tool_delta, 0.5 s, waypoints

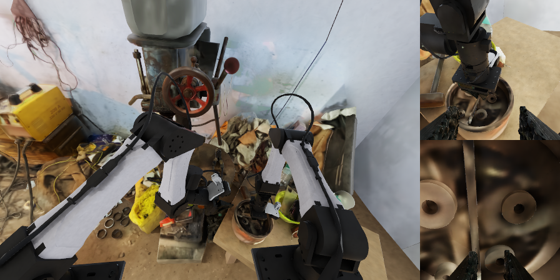R 265 796 362, -1 100 -6, -14 -6 -99, 22. L 102 561 314, 92 38 13, 15 0 -99, 46. Camera 915, 4 65 76, 100 -6 0

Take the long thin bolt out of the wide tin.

R495487524505500499499 L500500500500500500499
